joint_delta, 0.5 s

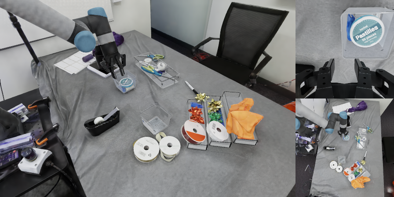R joints -188 -68 112 -138 -113 -103, 551 -43 126, 0 -39 -92, 100 6 -3, 35. Camera 286 -715 599, 40 62 -68, 82 -57 -4

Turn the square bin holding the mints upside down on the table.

R515495508487477512501
